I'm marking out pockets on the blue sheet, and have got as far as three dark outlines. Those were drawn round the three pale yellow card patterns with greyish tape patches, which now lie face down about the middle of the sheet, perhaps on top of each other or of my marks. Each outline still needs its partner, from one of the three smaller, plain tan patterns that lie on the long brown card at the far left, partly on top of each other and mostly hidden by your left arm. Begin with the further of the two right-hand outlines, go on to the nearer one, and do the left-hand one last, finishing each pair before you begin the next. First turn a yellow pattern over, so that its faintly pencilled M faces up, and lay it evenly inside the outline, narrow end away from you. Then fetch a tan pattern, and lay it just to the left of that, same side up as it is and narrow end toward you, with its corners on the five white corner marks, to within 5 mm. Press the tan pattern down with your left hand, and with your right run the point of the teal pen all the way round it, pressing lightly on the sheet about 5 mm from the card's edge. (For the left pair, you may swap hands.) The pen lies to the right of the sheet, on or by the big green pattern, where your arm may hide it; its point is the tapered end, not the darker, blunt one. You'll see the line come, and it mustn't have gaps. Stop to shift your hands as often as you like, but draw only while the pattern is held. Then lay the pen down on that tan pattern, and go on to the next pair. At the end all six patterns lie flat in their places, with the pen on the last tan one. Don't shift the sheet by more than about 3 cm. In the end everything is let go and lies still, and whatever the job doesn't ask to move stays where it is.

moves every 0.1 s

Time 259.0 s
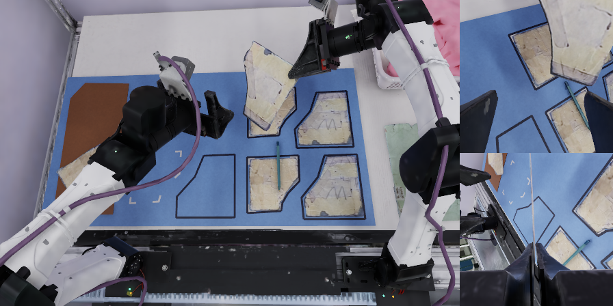C571 R524660346414550510548575546001 L478668332554542573584465458088

R491495483532485497499 L480522505468487500500
R491496485533486496499 L480524504468487500500
R491499487532486496499 L480522504468486500500
R491501488532487496499 L481521503469486499500
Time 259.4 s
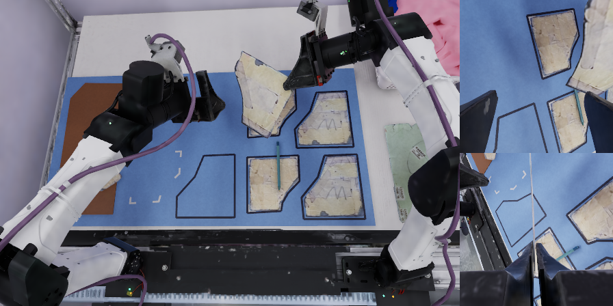C571 R521659339414549510541558570001 L473671335544560567589458479088

R491502489532487496499 L483520502469486499500
R491503488532487495499 L483520501469485499500
R491501489532487496499 L484519501468485499500
R490500490533487496499 L484519500468485499500
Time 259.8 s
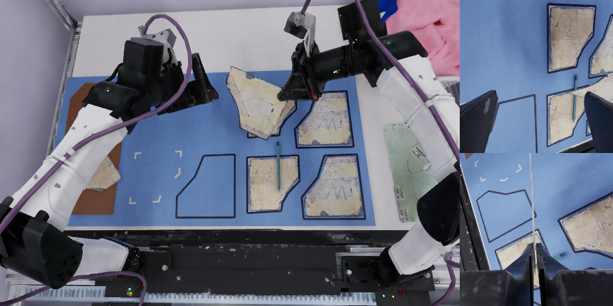C571 R518660333414550510531537587001 L469673338535575556590456501088

R491501490532487496499 L485518498468484499500
R490501490532487496499 L485519495468484499500
R490501490532487496499 L487518491468484499500
R490502490532487496499 L488518488468484499500
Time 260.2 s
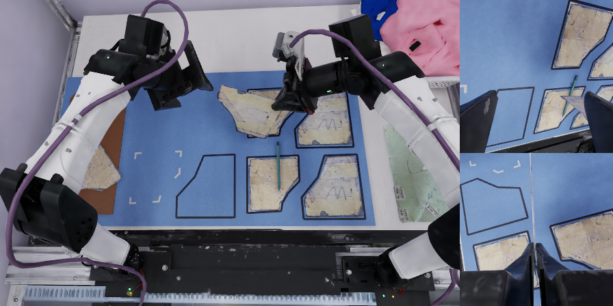C571 R515661327414549510518512598001 L466674340529586541588459524088

R490502490532488496499 L495516478471485499500
R489501490532488496499 L500515470473487499500
R489501491531488496499 L502511470479490499500
R489500492531488496499 L502507478485493499500
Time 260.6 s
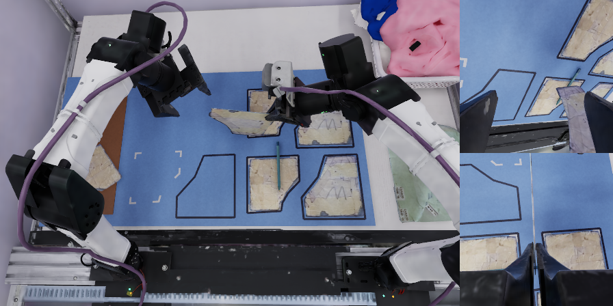C571 R511662321414549510504486599001 L465676336525593528585465540088

R489501492531488497499 L502506486490495499500
R490503491531489496499 L502506490492497499500
R489502491531489497499 L503506491493498499500
R489501492531489497499 L502505493494499499500
